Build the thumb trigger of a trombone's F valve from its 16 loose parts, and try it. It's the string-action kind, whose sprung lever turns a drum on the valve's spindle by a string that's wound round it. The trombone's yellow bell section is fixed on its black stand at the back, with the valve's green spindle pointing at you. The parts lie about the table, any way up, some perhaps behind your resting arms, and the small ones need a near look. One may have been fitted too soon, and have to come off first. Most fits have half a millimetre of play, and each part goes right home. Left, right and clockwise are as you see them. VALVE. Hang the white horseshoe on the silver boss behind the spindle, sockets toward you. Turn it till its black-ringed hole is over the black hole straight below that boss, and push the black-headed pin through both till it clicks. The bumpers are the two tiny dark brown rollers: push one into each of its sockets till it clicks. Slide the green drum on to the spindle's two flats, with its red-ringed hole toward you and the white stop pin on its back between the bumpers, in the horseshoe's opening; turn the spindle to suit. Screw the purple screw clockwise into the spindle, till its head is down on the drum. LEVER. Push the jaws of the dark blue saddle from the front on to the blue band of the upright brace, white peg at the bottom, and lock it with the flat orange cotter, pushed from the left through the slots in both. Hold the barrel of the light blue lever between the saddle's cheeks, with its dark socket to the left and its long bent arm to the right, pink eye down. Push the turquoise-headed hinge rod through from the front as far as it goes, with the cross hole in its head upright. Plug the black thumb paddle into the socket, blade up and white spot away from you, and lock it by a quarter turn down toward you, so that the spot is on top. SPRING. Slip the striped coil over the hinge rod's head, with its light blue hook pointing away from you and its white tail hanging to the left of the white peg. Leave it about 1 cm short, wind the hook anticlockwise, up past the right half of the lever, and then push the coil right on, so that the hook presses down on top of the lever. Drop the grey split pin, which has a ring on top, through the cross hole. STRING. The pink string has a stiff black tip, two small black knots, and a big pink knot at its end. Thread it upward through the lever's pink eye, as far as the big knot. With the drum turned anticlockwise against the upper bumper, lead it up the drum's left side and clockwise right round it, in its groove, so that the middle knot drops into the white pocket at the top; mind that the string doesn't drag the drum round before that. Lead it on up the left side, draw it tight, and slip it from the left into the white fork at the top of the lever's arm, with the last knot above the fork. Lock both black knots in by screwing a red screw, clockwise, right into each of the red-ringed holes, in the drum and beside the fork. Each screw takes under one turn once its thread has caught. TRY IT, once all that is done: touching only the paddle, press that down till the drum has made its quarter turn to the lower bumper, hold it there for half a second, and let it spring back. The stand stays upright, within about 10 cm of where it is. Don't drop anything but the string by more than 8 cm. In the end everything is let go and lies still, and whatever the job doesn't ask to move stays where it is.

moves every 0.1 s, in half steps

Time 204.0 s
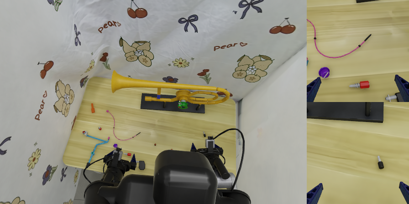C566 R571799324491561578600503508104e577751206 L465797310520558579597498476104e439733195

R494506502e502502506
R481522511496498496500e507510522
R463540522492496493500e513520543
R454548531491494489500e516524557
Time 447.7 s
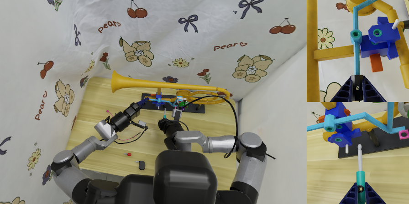C566 R518779353479565573592538493012e597717297 L497770378576504565490599505015e414735282

hold
hold
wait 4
L500504502
L500508504
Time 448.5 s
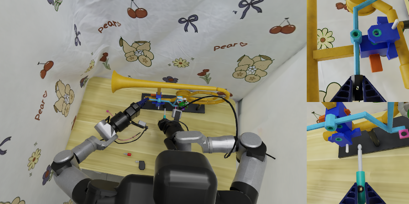C566 R518779353479565573592538493012e597717297 L497771378576504565490599505015e414735282

L498510504
L498508504498500500490
L498508502
L500508502
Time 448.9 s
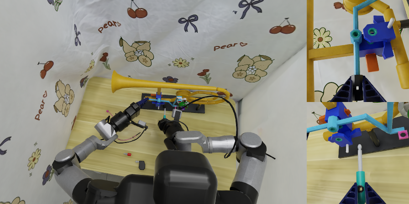C566 R518779353479565573592538493012e597717297 L497772379576505565490599504015e415735283

L500508502
L500504500
L498506500
L498508500
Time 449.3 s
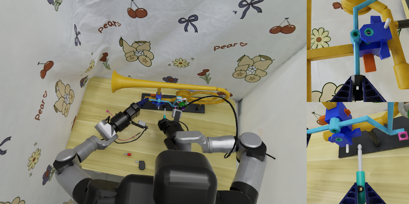C566 R518779353479565573592538493012e597717297 L497774379576505565490599504015e416736283

L498512500
L500510500
L498510500
L498510500
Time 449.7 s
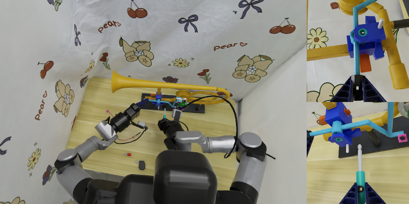C566 R518779353479565573592538493012e597717297 L497776379576505565490599504015e417736283

L498512500
L500508500
L500506500
L500506500
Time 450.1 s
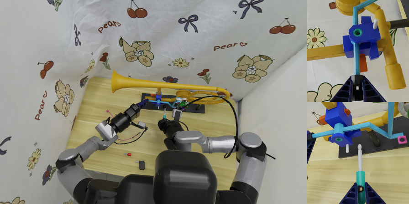C566 R518779353479565573592538493012e597717297 L496777379576505565490599504015e417737283

L498504500
hold
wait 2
R490500501502498500490e496512496
R464498502504494502490e481544487
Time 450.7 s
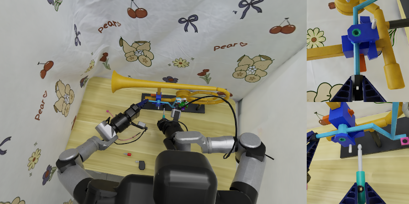C566 R515779353477563574593538496012e596720296 L496778379576505565490599504015e418737283

R446498503504494502490e466580470
R452500507502500504490e453600455
R475508512500506504490e452598443
R499516512496510500490e456580443
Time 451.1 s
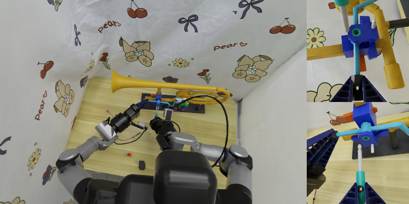C566 R507778355476561576592538498012e587738288 L496778379576505565490599504015e418737283

R508518507494510500490e469550460
R508510503498506500490e489520483
R506506502
hold
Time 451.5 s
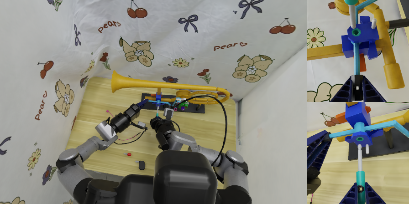C566 R508780356479562576592538494012e584743283 L496778379576505565490599504015e418737283

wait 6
R500498504498500500490
R501496508496500500490
R501492514496500500490
R501494510
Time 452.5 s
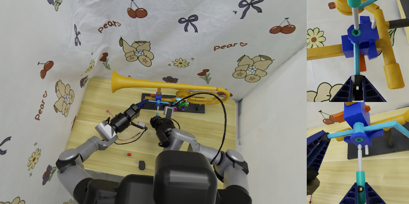C566 R508780357479564574592538494012e584742285 L496778379576505565490599504015e418737283

R501494510
R501496508498500500490
R499496508
R499494508
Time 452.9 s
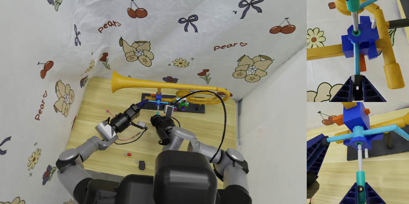C566 R508780358479565573592537493012e583741286 L496778379576505565490599504015e418737283

R498496506
R499496508
R499498510
R499496512
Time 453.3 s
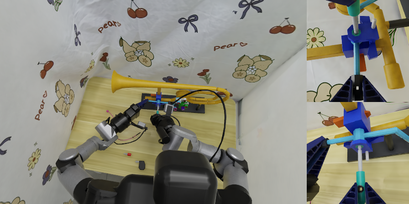C566 R508780360479565573592538493012e583741286 L496778379576505565490599504015e418737283

R501496510
R501496510
R501496512
R501496510
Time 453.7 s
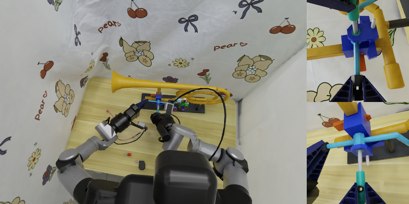C566 R509779361479565573592538493012e583740287 L496778379576505565490599504015e418737283

R501498510
R501498512
R501496512
R501496510
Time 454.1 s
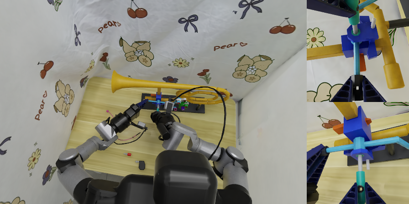C566 R509779363479565573592538493012e583740287 L496778379576505565490599504015e418737283

R500498506
hold
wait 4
L500500500500500500514
L500500500500500500514
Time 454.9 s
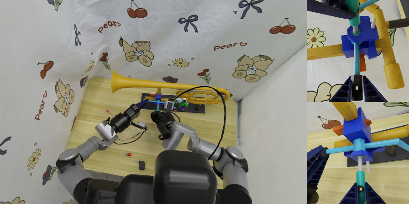C566 R509779364479565573592538493012e583739287 L496778379576505565490599504022e418737283

L500500500500500500511
hold
hold
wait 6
R500498502
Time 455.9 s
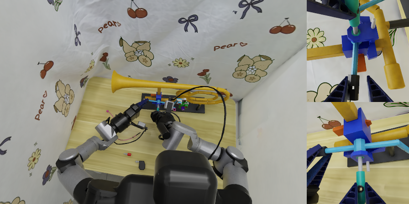C566 R509779364479565573592538493012e583739288 L496777379576505564490599504028e418737283

R502498506500498502490
R503500510
R505502514
R503502508
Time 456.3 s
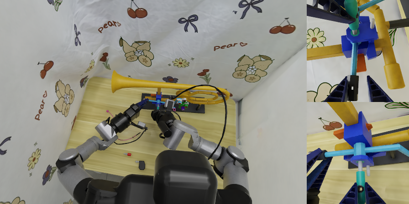C566 R509779366478565573592539494012e583739288 L496778379576505564490599504028e418737283

R501500508
R501500512
R501500508
R503500510
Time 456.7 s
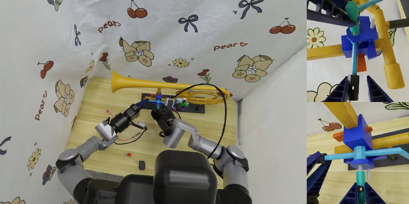C566 R509779367478565573592539494012e583738289 L496778379576505565490599504028e418737283

R503500512
R501500510
R501500508
R503500508
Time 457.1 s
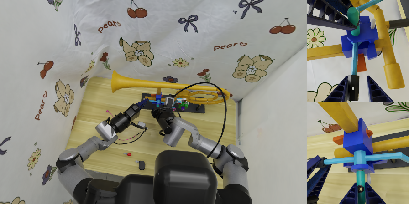C566 R509779369478565573592539494012e582738289 L496778379576505565490599504028e418737283

R503498508
R502500504
R502500504
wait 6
R502500504
R502500504
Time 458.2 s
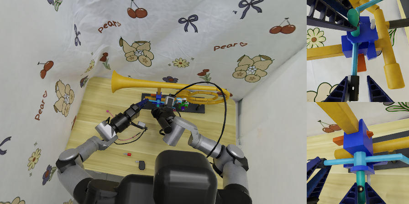C566 R509779369477565573592539494012e582738289 L496778379576505565490599504028e418737283

R502500504500500498514
R502500504500500498511
R502500504500500500508
hold
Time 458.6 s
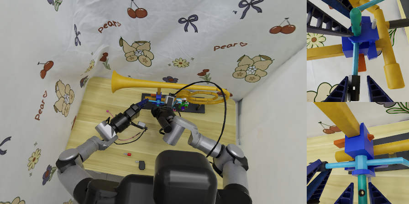C566 R509778370477565573592539494022e582737290 L496778379576505565490599504028e417737283

R502504498
R502504498
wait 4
R503488488 L479498481
R508476475 L456496463
R504472474 L463472458
